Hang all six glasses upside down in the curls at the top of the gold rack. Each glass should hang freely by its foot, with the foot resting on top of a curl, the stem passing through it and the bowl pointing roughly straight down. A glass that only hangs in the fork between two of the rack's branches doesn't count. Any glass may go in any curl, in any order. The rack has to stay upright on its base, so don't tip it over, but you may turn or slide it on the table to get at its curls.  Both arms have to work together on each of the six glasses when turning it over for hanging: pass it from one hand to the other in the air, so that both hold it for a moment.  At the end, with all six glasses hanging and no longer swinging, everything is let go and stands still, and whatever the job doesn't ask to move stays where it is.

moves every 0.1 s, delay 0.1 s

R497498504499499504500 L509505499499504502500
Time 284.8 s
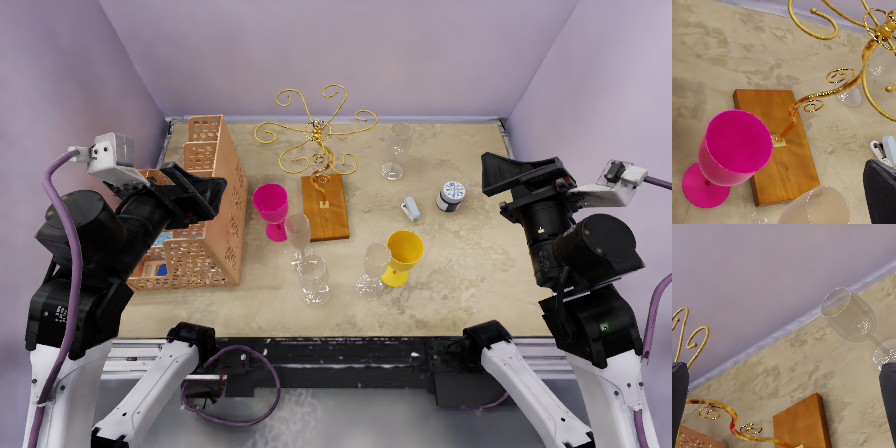C561 R570611341502496600575566501087 L443618337523518596590458486088

R495496508499497507500 L518510498498508505500
R492493514498495512500 L531516497497514508500
R490487516499493515500 L534522498496515511500
R489483511501493515500 L526520500497511511500
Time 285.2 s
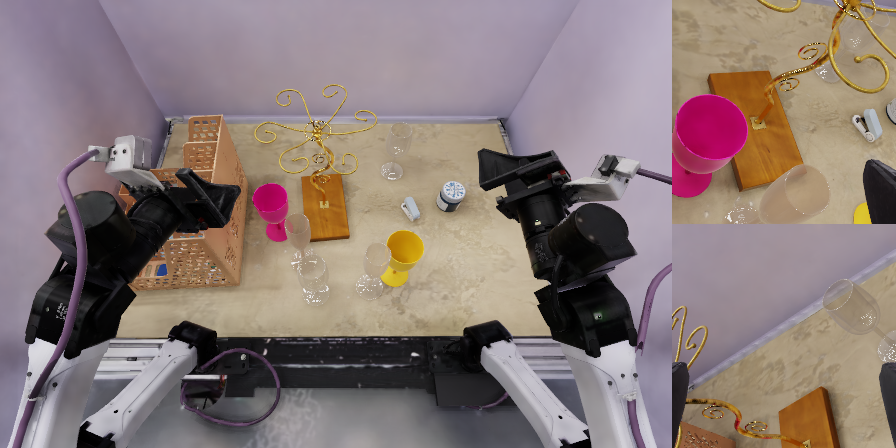C561 R570613344502500600572570499087 L451620335534520592588460476088

R487480510502491516500 L526521501497510512500
R486478509503491517500 L527520500498511513500
R489475508504492516500 L525517499499510512500
R489475510504492516500 L529519498499511512500
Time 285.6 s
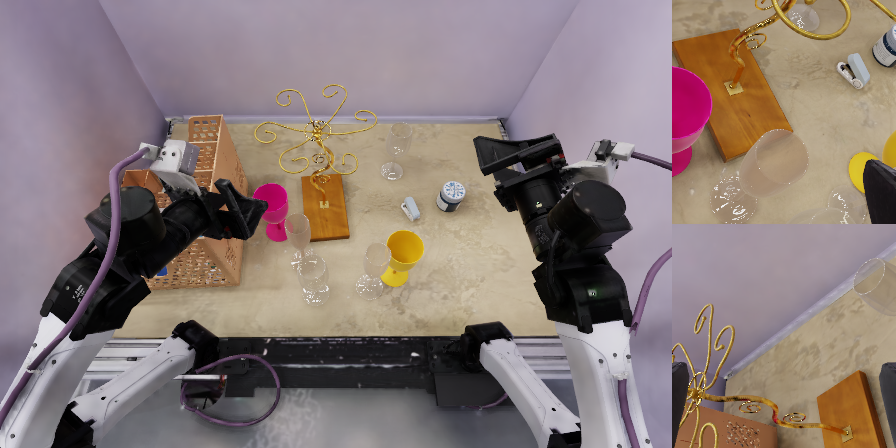C561 R567612349496505600561579499087 L462626333547528584587467463088

R488473510504492516500 L530520498499511512500
R490471509505493515500 L529518498500510511500
R490469509506492515500 L532518498500511512500
R491470509506492516500 L533517498501511511500
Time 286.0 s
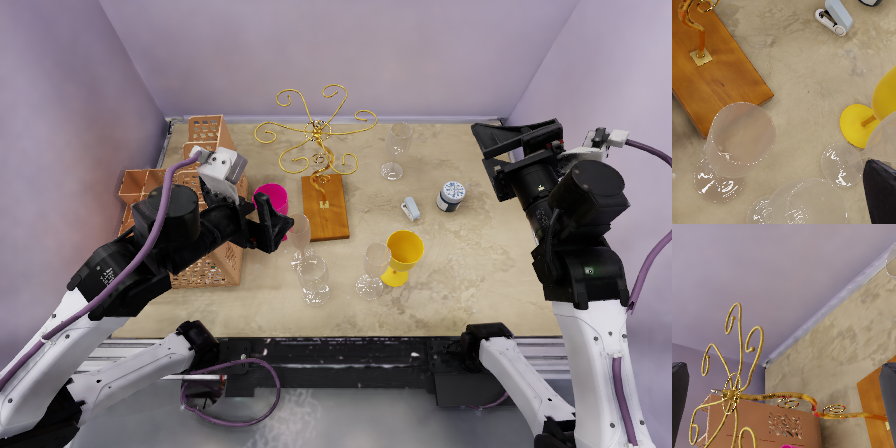C561 R565611354490508599550587498087 L474633331556538574583474451088

R491470509506492516500 L533514498502511510500
R490469509506492515500 L535513497503512510500
R490468508506492515500 L536510497504512509500
R491466507507492515500 L538509496504513508500
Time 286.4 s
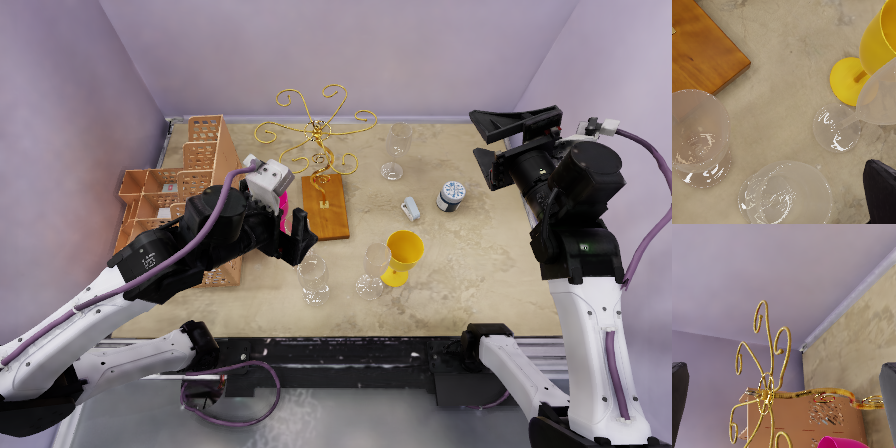C561 R563610360483510598537593497087 L485642328560548564578483440088

R492466507507492515500 L539507496504513507500
R492468508506492515500 L539503496504512506500
R492468508506492515500 L541499495505513505500
R494470504507494511500 L532491499505510501500
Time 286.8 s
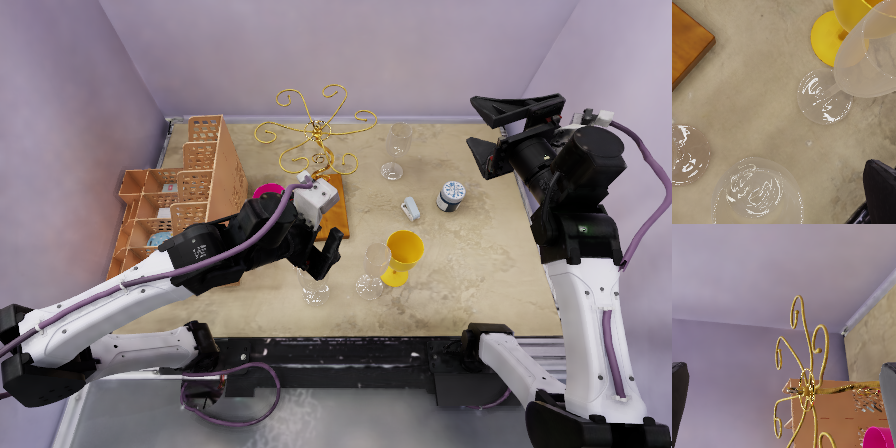C561 R562608364477509597523597497087 L497652325561559552570490429088

R494470503507494510500 L532491499505510501500
R495469502507494510500 L531491498505510500500
R495469503507495510500 L534492496505511501500
R496471503507495509500 L533494495504510501500
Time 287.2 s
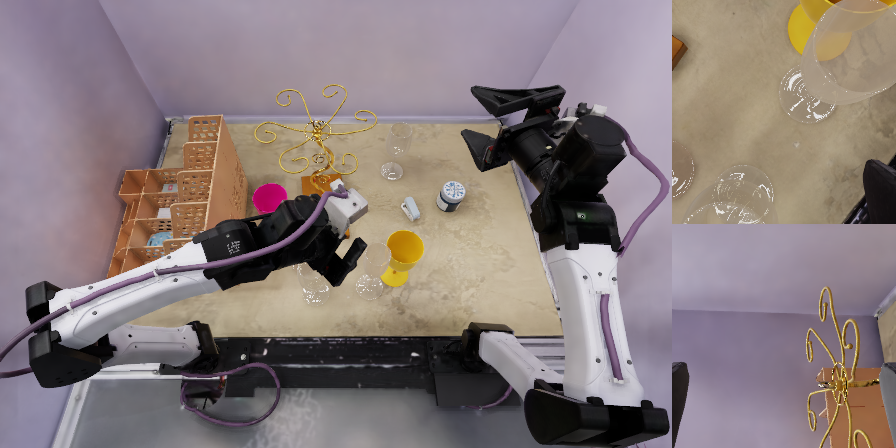C561 R560606367471507596513599496087 L505656323562563546563495423088

R496474501507496507500 L526492497504508500500
R497473500507496506500 L523488499504507498500
R498473499507497505500 L519486500504506497500
R498473499507497504500 L518485500503506496500
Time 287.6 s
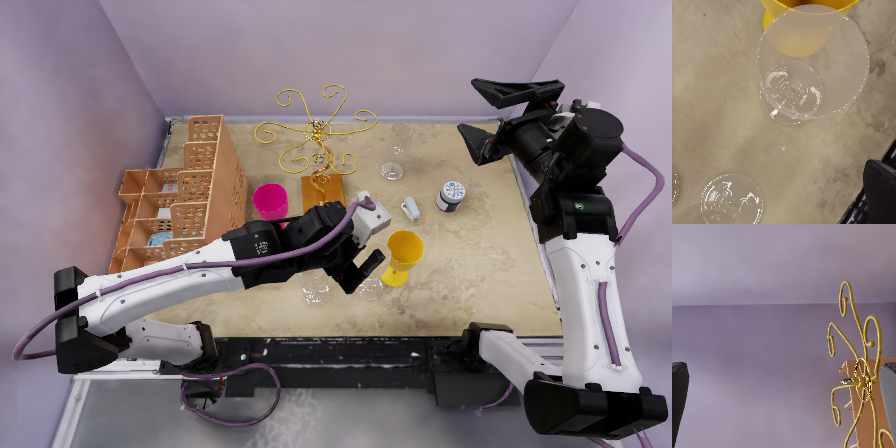C561 R559604369468507594505600495087 L512660321561567541557498418088

R498475498507498503500 L517486500503505496500
R498476498507498503500 L517486500503505496500
R499477498507498503500 L517486500503505497500
R499477499507498503500 L517486500503505497500
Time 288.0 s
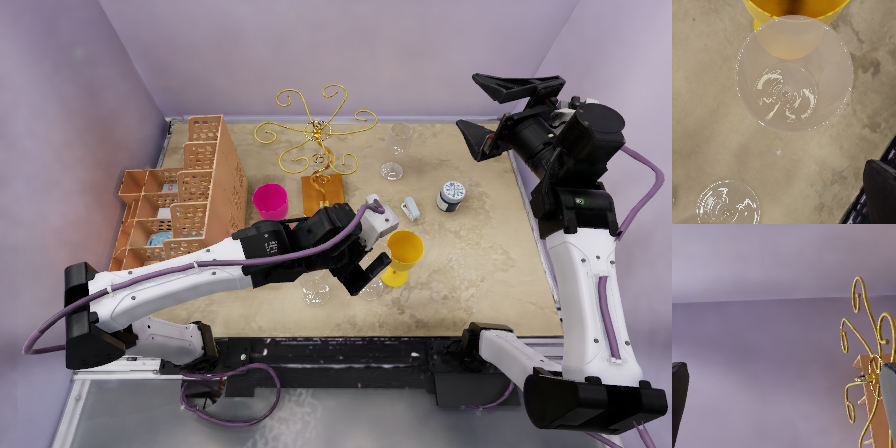C561 R559603370466506594502600494087 L514661321562568539555499416088

R499477498507498502500 L515485501503504496500
R499478497508499501500 L511485501503503496500
R499478495508499500500 L508483502503502495500
R500478495508500500500 L508483502503502495500
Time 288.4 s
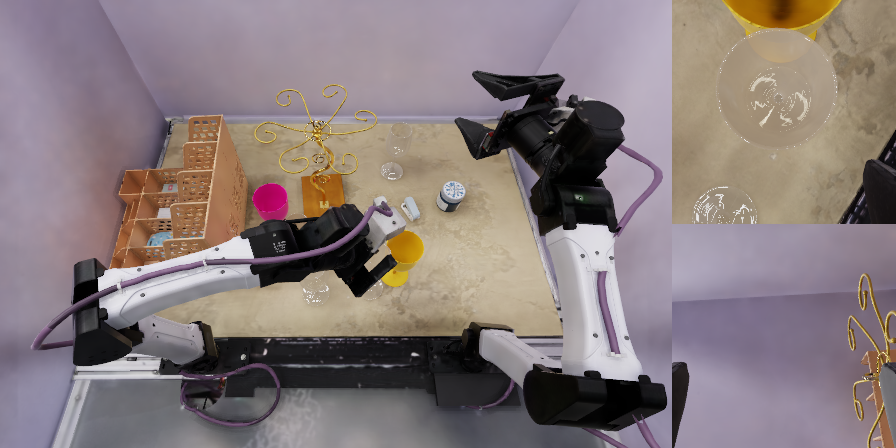C561 R559603371464505593499600494087 L517662320562569538553499415088

R500480495508500500500 L508483502503502495500
R500480495507500500500 L508482502503502495500
R500481495507500500500 L507484502503502495500
R500485495505500499500 L505489502502501497500
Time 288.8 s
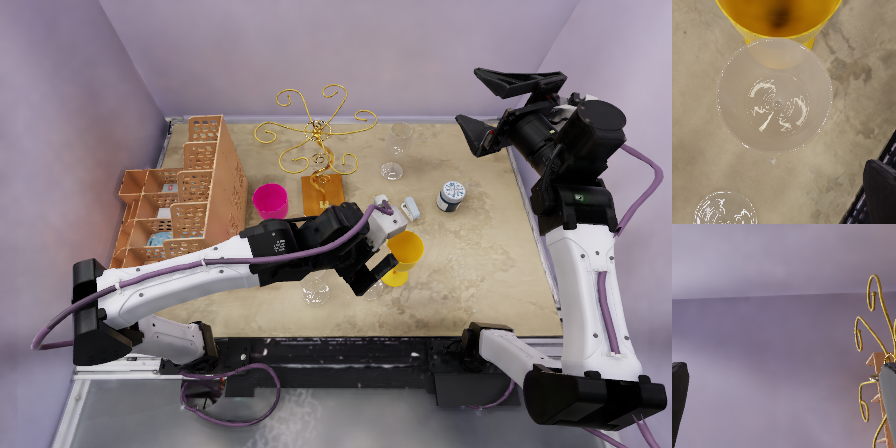C561 R559601371464503593499600497087 L518659320563567538552499415088

R500490496504500499500 L502495501
R500496497 L500498500
R500499498
hold
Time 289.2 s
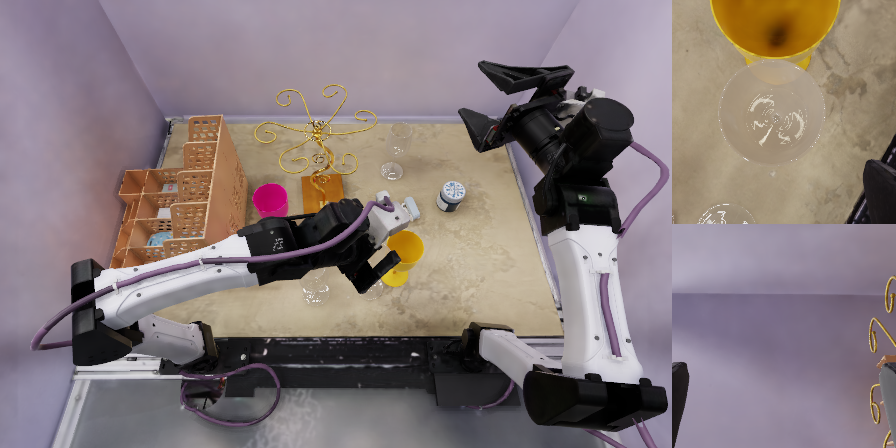C561 R559597370464499593499600501087 L519657321565565538551499414088

R500503500
R500503500
R500503500
R500503500
R500503500
R500504501
R500504501
R500504501
R500504501
R500504501
R500504501
R500503501
R500503501
R500503501
R506503500 L503515501500500501500
R511503499 L506530503499500503500
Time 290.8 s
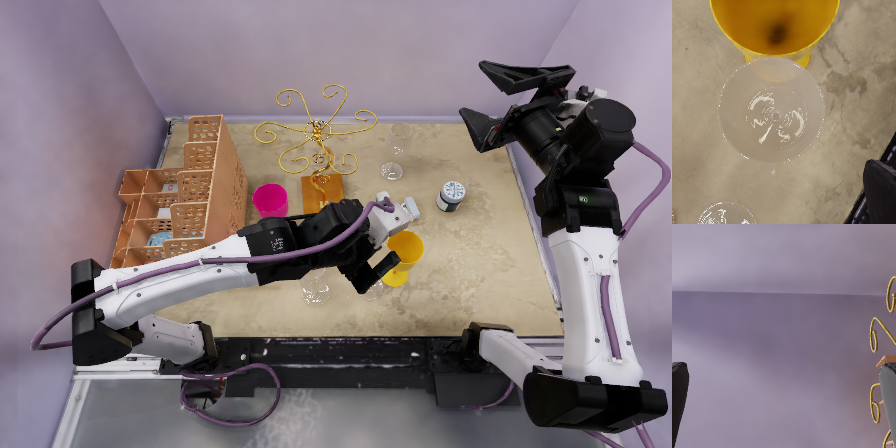C561 R559597370464498593500600502087 L519657321565566538551500414088

R511503499 L506531503499500503500
R515502497 L508538506499500503500
R517502495 L510536508
R507501497 L511532511
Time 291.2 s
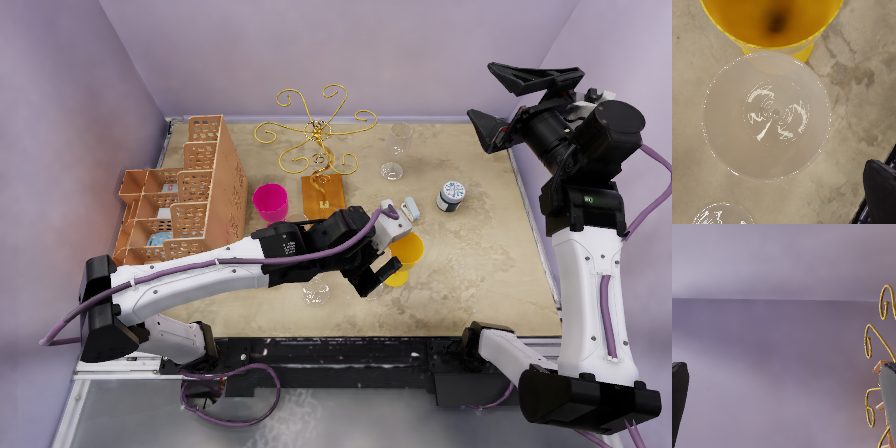C561 R563598370466499594500600501087 L520665321562569537551500414088

R491499499 L512531511
R477498500500497501500 L511528512
R476498501 L510526513
R487498502 L508523513
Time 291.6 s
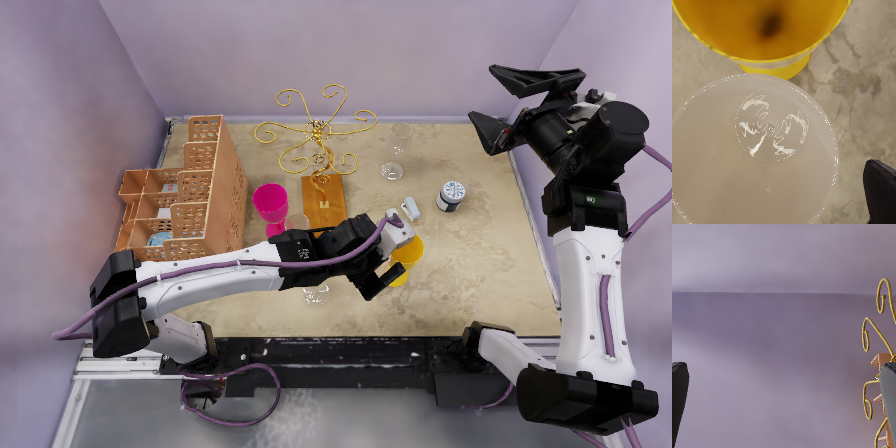C561 R562598369463499593500600501087 L523674322562569536550500414088

R494498503 L506521512
R498498503 L504515509501499498460
R499498502 L502510508501499499460
R500498502 L500507507501499499464
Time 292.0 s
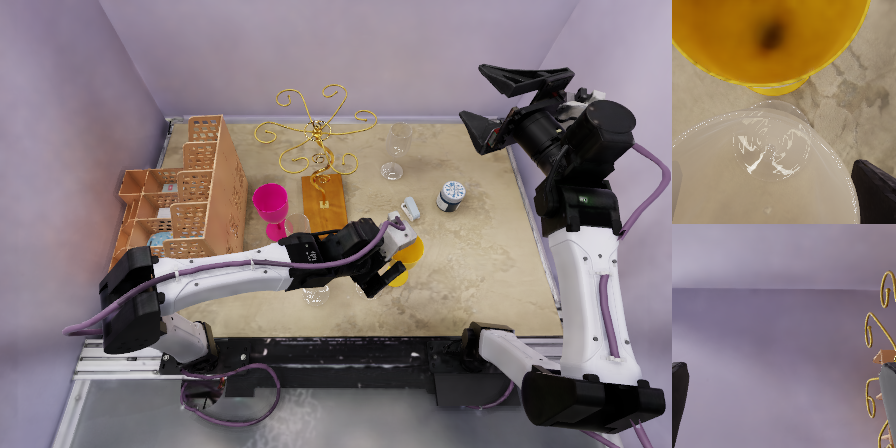C561 R559598370463499593500600501087 L525678324563568537550500414066

R500498501 L499506506501499499487
R500498501 L498506506501499499487
R500498500 L498506506501499500487
L500502505501499499490
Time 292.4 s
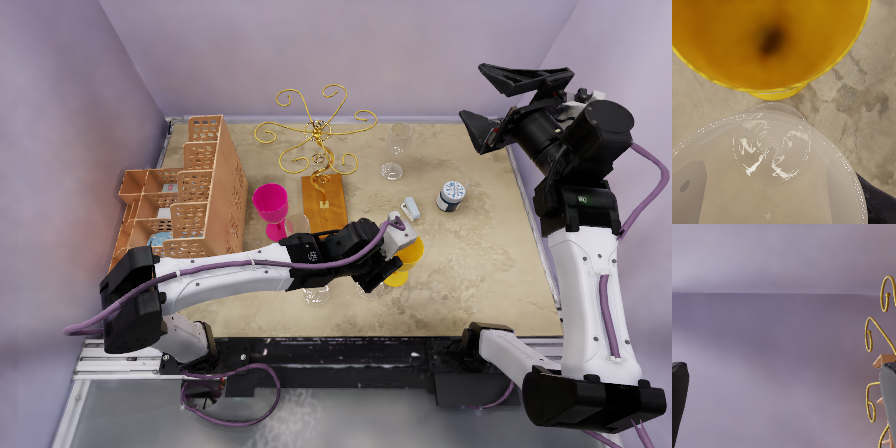C561 R559598370464499593500600501087 L526678324564568537550499414055

L501499502
L503495500501500499490
R499498499 L505491499502500498490
L505483499
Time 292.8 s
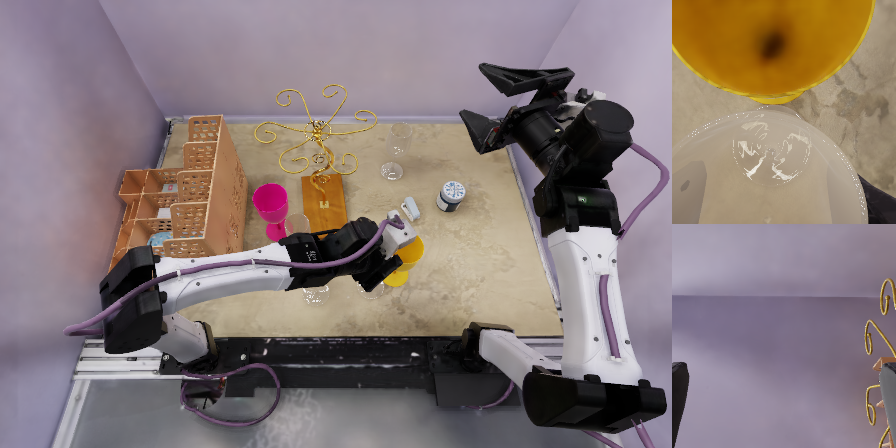C561 R559598370465499594500600501087 L526678324565567537551499414055

R499498499 L505475499
L501460499500499498490
L498447499499499497490
L494439497498498496490
L484441495494496494490
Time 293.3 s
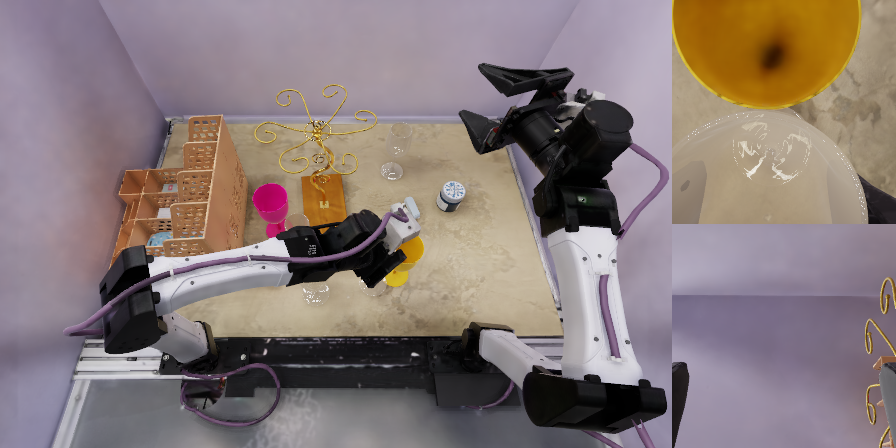C561 R559598370465499594500600501087 L527671325565566537551499414055

R500498499 L474443495490493492490
R500498499 L469445495488491491490
R500498499 L469443496486489487490
L473443496484488485490
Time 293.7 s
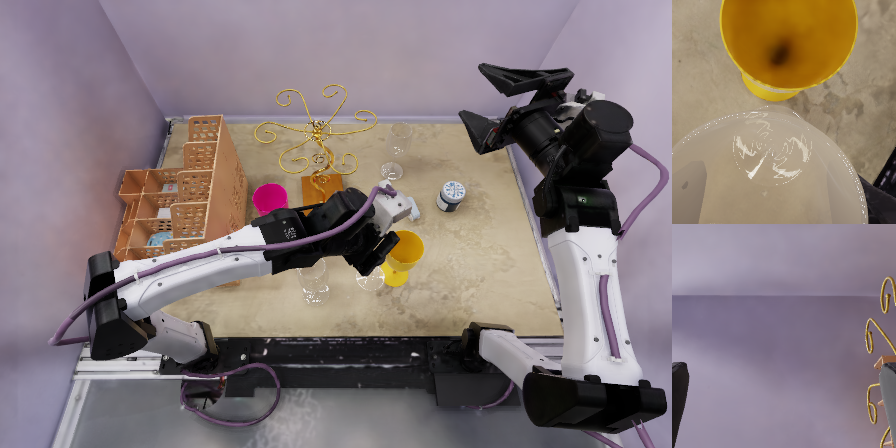C561 R559598370465499594499600500087 L521658326566565537556491417055

L479453495486490486490
L482453498486490484490
L483452499485489482490
L484449504485488479490
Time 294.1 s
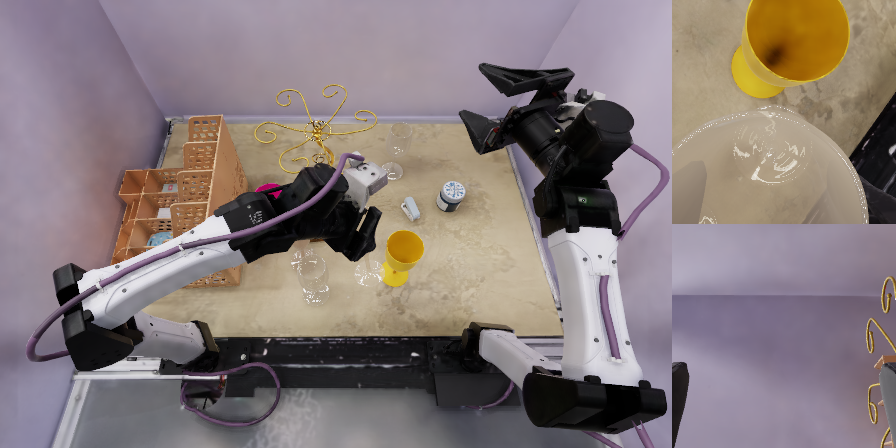C561 R559598370465499594499600501087 L515648327569562537563474426055

L486443508485486476490
L491442510487486474490
L495444511487486473490
L499445515488487472490
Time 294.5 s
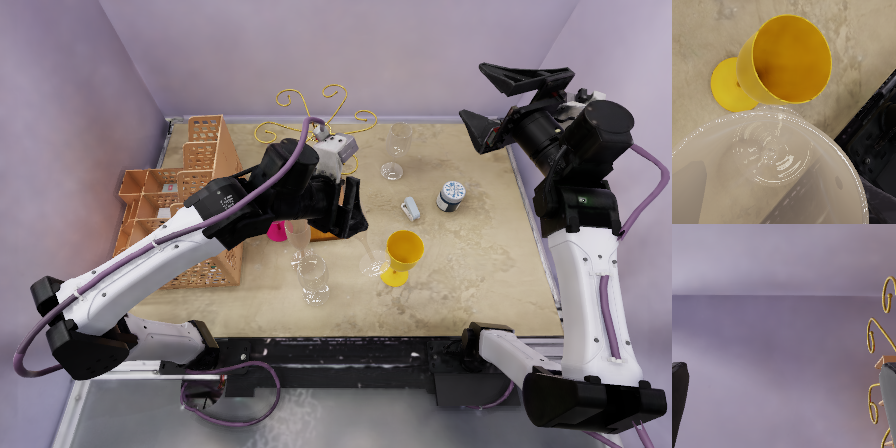C561 R559598370465499594499600501087 L510638333573555541567454442055

L501444518490486471490
L503441521491486470490
L504439522493486469490
L504438523493486469490
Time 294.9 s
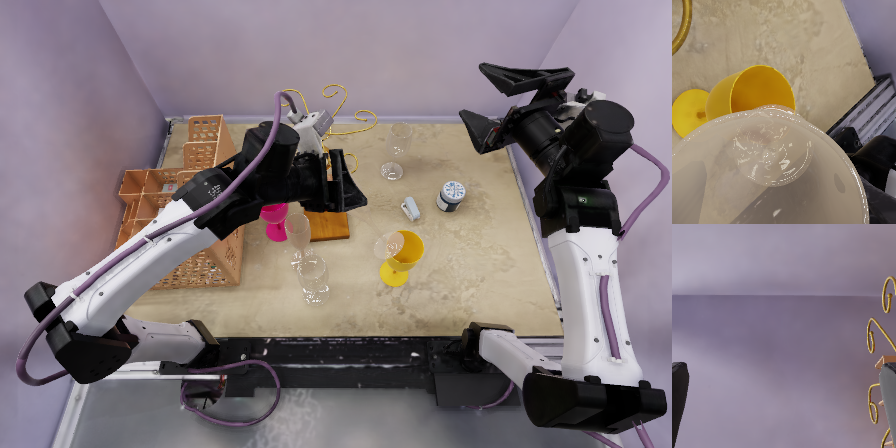C561 R559598370465499594499600501087 L509633339575547546565438457055

L503439525494486469490
L503440526493486469490
L503442528493486469490
L503444530493487469490
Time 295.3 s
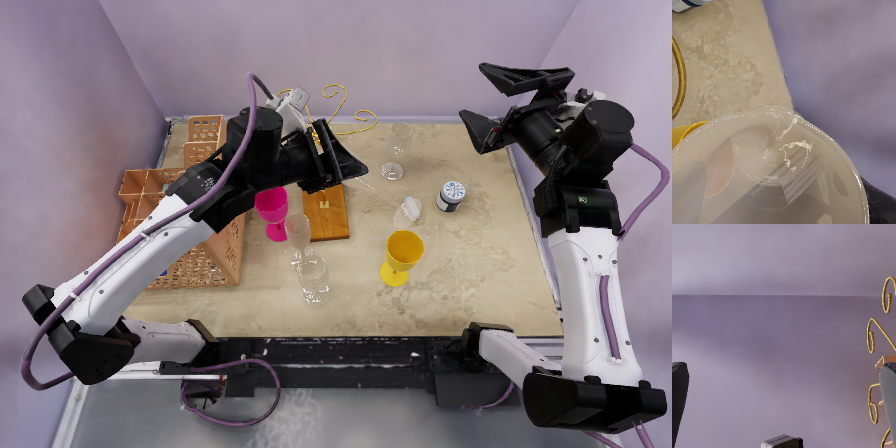C561 R559598370465499594499600501087 L509622348576533556553419475055

L502445531494486469490
L500444531494486468490
L499443529495486469490
L498448522498489475490
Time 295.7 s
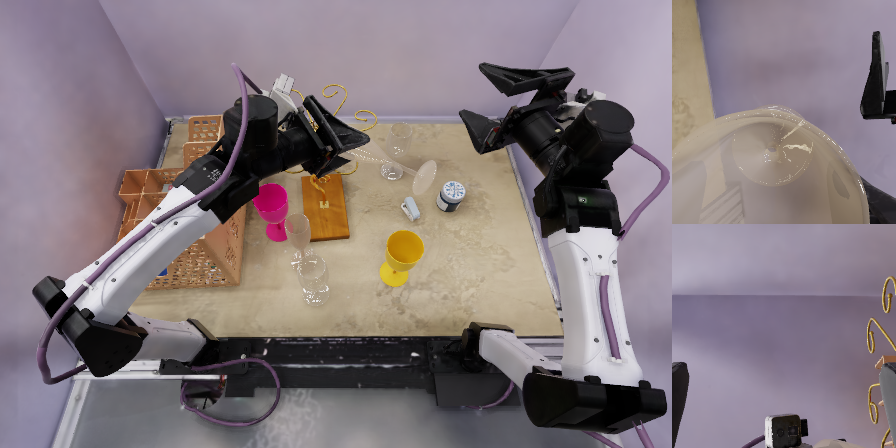C561 R559598370465499594499600501087 L510616357575522563536407489055

L497451520499489477490
L496454518499490479490
L495456517500490480490
L494459516500491482490
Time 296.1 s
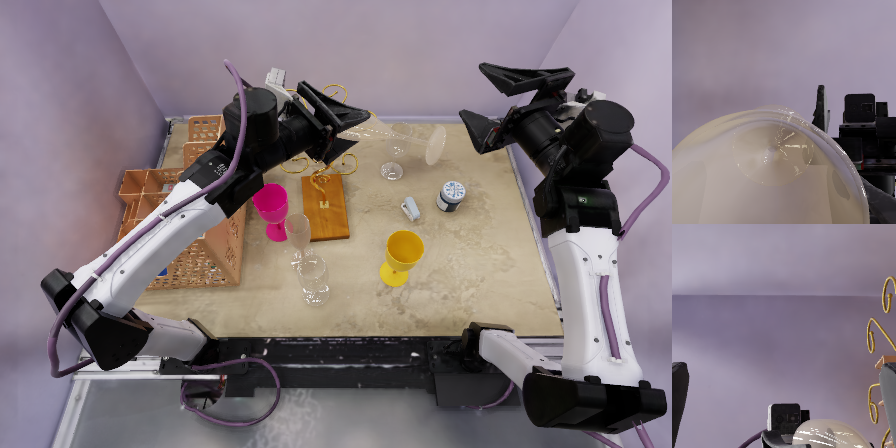C561 R559598370465499594499600501087 L511610363572514568521402497055

L494462512501493485490
L494463510502494486490
L494464509502494487490
L494465508502494487490
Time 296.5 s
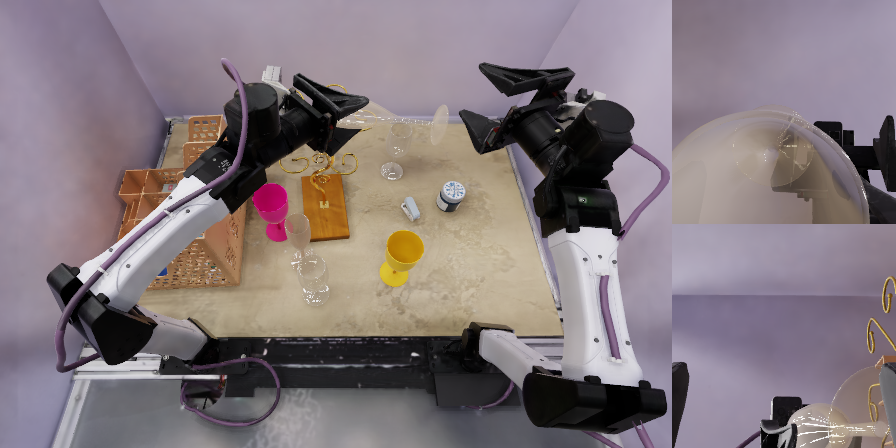C561 R559598370465499594499600501087 L510607367569510572513401502055

L494466509502494488490
L494466508502494488490
L494467506503495490490
L494469504504496491490
